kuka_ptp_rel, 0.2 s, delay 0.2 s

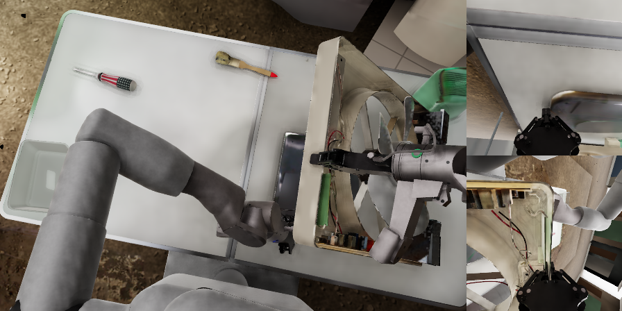R joints 103 76 -94 -121 7 -45 48, 313 -95 365, 6 73 -68, -2 68 73, 3. L joints -70 7 117 -100 94 -37 -18, 189 -129 11, -3 -43 -90, 99 10 -8, 0. Camera 159 20 1019, 20 4 -98, 19 -98 0

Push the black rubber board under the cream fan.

R: GRIP(0.0)
L: PTP_REL {A1 -0.78, A2 0.24, A3 0.01, A4 1.04, A5 0.65, A6 0.14, A7 2.09}
